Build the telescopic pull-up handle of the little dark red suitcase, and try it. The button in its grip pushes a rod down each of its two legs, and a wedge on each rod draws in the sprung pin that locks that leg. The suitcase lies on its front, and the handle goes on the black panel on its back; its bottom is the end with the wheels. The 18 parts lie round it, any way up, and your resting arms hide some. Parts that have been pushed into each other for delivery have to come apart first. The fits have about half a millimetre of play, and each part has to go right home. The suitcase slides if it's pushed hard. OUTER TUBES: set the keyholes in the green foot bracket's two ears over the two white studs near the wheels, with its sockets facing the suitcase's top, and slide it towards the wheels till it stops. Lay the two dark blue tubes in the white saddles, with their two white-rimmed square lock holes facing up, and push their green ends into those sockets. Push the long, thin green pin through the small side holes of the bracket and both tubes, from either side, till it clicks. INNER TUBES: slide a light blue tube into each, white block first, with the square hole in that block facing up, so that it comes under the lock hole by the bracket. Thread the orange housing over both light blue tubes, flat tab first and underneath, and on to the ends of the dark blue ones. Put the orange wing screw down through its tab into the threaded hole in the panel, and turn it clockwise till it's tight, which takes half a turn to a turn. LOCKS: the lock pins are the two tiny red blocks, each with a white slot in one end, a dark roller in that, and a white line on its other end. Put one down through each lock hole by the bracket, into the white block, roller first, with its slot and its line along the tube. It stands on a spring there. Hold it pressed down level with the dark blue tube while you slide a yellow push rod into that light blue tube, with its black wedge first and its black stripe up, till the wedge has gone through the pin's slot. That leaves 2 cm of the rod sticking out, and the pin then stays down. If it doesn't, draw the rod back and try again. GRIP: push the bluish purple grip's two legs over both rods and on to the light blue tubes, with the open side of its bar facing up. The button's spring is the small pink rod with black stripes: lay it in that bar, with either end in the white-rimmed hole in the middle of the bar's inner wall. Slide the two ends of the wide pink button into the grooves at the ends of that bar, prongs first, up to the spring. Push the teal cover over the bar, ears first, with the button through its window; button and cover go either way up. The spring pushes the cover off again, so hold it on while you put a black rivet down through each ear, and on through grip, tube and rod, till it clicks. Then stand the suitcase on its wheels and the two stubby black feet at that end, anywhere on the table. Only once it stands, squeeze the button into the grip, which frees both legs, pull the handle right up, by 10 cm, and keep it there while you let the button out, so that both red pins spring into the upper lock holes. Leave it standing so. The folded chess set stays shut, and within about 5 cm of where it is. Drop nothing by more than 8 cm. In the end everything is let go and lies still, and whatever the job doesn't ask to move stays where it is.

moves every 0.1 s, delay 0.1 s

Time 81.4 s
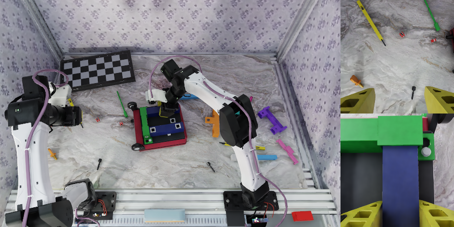C559 R488718381451587490482501598030 L414679352498589546600500504047

R496498499
R497498499
R497498499
R497498499
R496498499
R501498501
R505499502501501500490
R509499503
R512500504
R516499505501501498490
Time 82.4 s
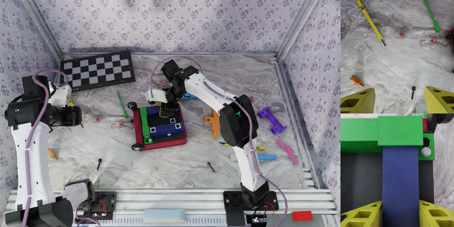C559 R488718381451587491482500598030 L414679352498589546600500504047

R520498505500501496490
R524496506501501494490
R529494507501501491490
R528494506501501492490
R526494507501501492490
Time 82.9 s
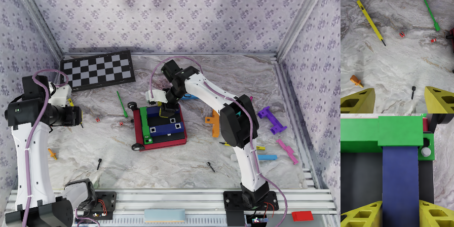C559 R488718381451587491482499598030 L414679352498589546600500504047

R526494506501501492490
R525494506501501492490
R525494506501501493490
R525495506501501493490
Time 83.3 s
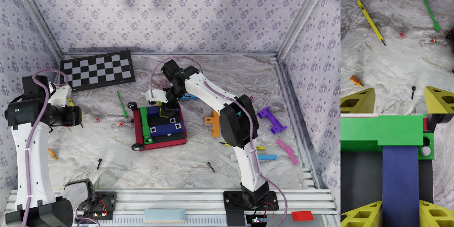C559 R489718381452587492482499598030 L414679352498589546600500504047

R522495505500501494490
R519496504501501495490
R512497502501501496490
R505498500
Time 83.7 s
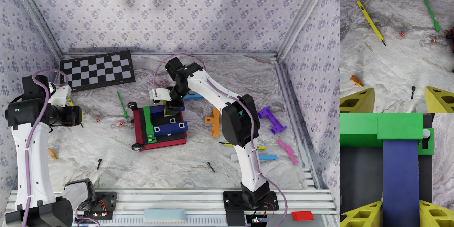C559 R493718382455589491481500598030 L414679352498589546600500504047

R503497501
R503498501
R502498501
R501498500
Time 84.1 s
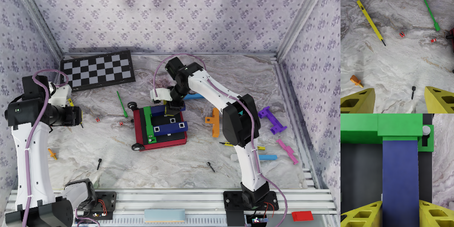C559 R494717382457590492481499598030 L414679352498589546600500504047

hold
hold
hold
hold
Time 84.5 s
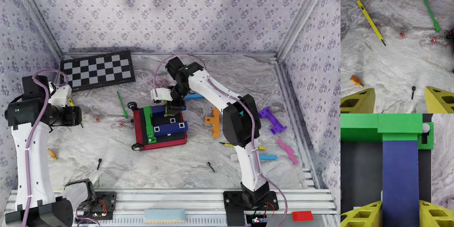C559 R495717382457590493482499598030 L414679352498589546600500504047

hold
R498500499
R498500499
R502500500
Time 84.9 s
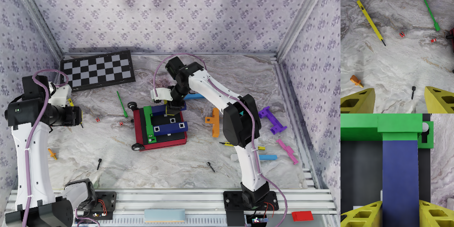C559 R495717382458590493482499598030 L414679352498589546600500504047

R507501500
R511501501
R514502501
R511498498498499503490
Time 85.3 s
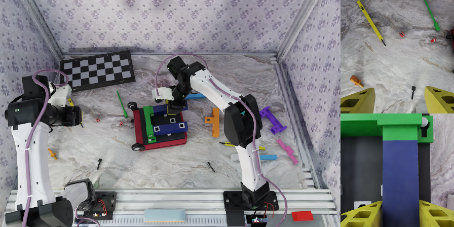C559 R497716383458590494484500599030 L414679352498589546600500504047

R509495495498498505490
R503499487497497506490
R497502481497496506490
R494505480498495506490
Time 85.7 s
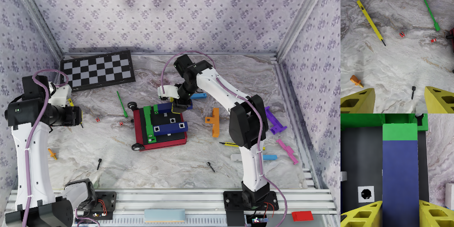C559 R502714381456589494487500599030 L414679352498589546600500504047

R492506482499495507490
R492506483499496507490
R490506482499496508490
R488505483499496507490
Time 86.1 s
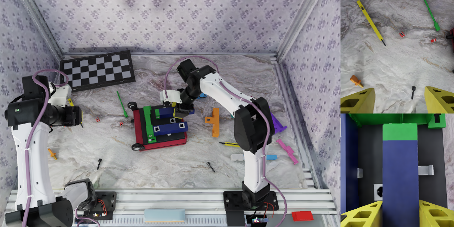C559 R503715377453588493486501599030 L414679352498589546600500504047

R486504484499496507490
R482503488499496506490
R481503490499497506490
R480503492499497505490
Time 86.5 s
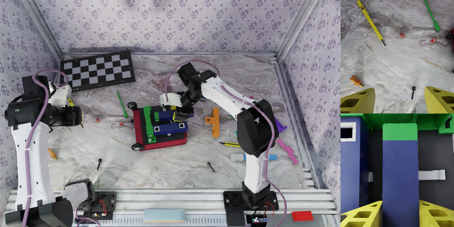C559 R501715374450587493485500599030 L414679352498589546600500504047

R480504492498497504490
R481503492498497504490
R480503493498497504490
R480503494498497504490
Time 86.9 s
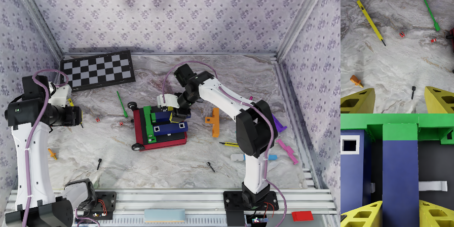C559 R499715373450586492484499599030 L414679352498589546600500504047

R479503495498497504490
R481503496499497504490
R483503498499498504490
R485504499499498504490
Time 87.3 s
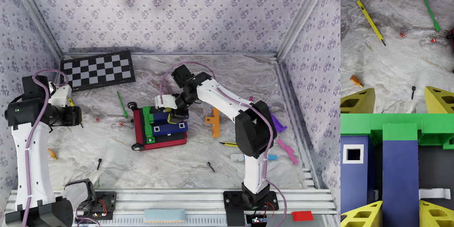C559 R496715372449586492484500599030 L414679352498589546600500504047

R486504499499498504490
R487504499499497504490
R487504499499497504490
R488505499499497503490
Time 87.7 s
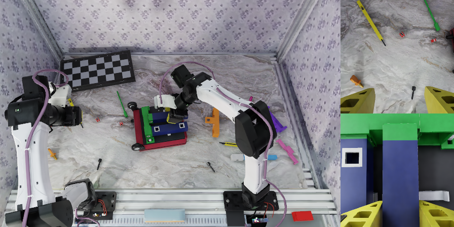C559 R496714372449585492484499599030 L414679352498589546600500504047

R489505499499497502490
R490505499499497502490
R493505499
R497505499
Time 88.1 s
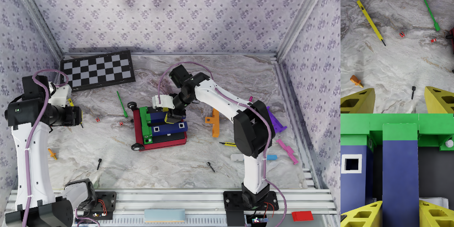C559 R494714372447585492483499599030 L414679352498589546600500504047

R497504499
R498504499
R498502499
R498502499
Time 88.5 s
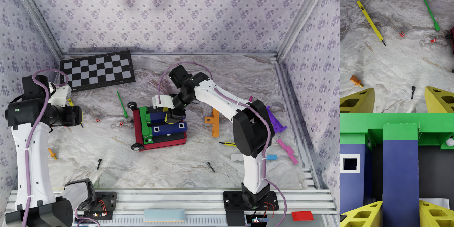C559 R494715372448585491483500599030 L414679352498589546600500504047

R498501499
R498501499
R498501498
R498500498
R498501498
R498501498
R498501498
R498501498
R509498502500500499490
R520495506500501498490
R532494507500501497490
R544494509500501496490
R561497509500502495490
R574499507499502494490
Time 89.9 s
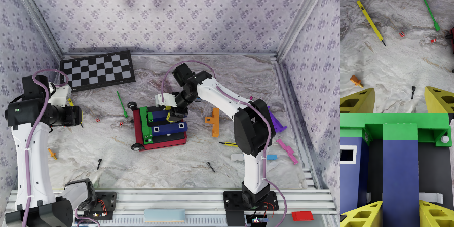C559 R497715375445583491481498598030 L414679352498589546600500504047

R582500502499501493490
R584497497499500493490
R580493493499499494490
R577493490499499494490
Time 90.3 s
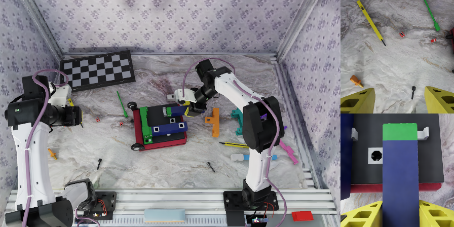C559 R517717382446584493484498599030 L414679352498589546600500504047

R562497475498498494490
R548500462497498494490
R532501451496498495490
R523500451497498495490
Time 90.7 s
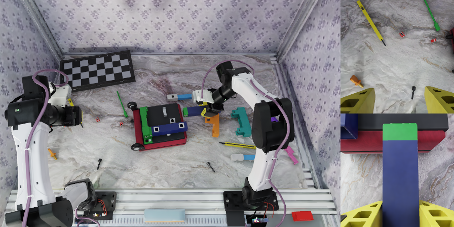C559 R532719380447584494484497599030 L414679352498589546600500504047

R519498460498500496490
R515498469499500496490
R510497475499501496490
R507497475497501495490
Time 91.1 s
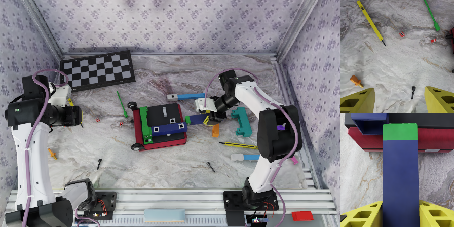C559 R533720372447584493482497598030 L414679352498589546600500504047

R503496480497501496490
R502494484498502496490
R503494484497503496490
R503494485497504496490
